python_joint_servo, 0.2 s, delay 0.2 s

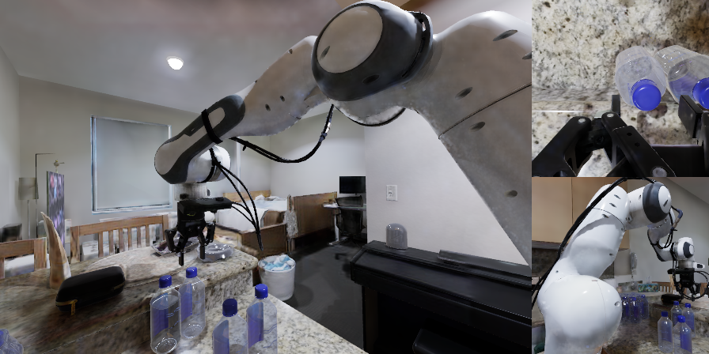R joints 1 24 7 -92 -4 116 11, 669 73 208, -1 0 -100, 4 100 0, 56. Camera 109 326 435, 71 -70 1, -70 -71 -2
arm.servo_j([0.011, 0.427, 0.118, -1.599, -0.062, 2.033, 0.199])
arm.gripper.move(0.056)

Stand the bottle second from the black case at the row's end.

arm.servo_j([0.014, 0.485, 0.117, -1.593, -0.069, 2.086, 0.209])
